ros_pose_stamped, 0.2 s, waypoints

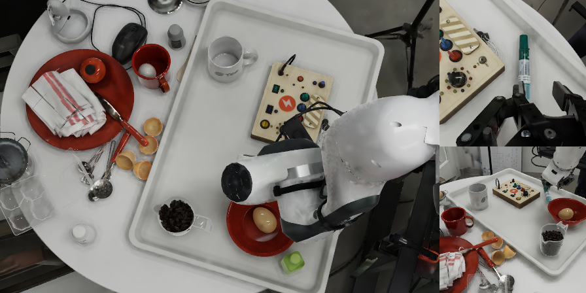R 416 -3 82, -37 -39 -84, -76 64 4, 40. Camera 485 363 1427, 10 -26 -96, -94 -35 0
pose: {position: {x: 0.4164, y: -0.0031, z: 0.0820}, orientation: {x: 0.409, y: -0.868, z: 0.101, w: 0.262}}
gripper: {position: 0.0397}

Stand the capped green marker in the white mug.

pose: {position: {x: 0.4285, y: -0.0046, z: 0.0732}, orientation: {x: 0.407, y: -0.868, z: 0.119, w: 0.259}}
gripper: {position: 0.0400}
